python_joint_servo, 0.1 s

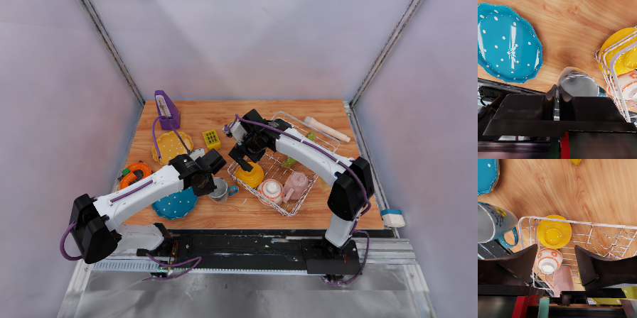R joints 43 106 94 -52 -7 -14, 303 -10 146, 24 39 -89, 86 -51 1, 86. L joints -46 75 59 -62 -19 -63, 184 149 119, 36 8 -93, 31 -95 4, 5. Camera -113 11 855, 51 3 -86, 2 -100 -2
right.servo_j([0.748, 1.848, 1.645, -0.906, -0.128, -0.251])
right.gripper.move(0.086)
left.servo_j([-0.809, 1.305, 1.026, -1.079, -0.331, -1.095])
left.gripper.move(0.005)

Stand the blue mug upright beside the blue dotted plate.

right.servo_j([0.752, 1.858, 1.647, -0.944, -0.142, -0.260])
left.servo_j([-0.807, 1.306, 1.032, -1.076, -0.325, -1.094])
left.gripper.move(0.000)
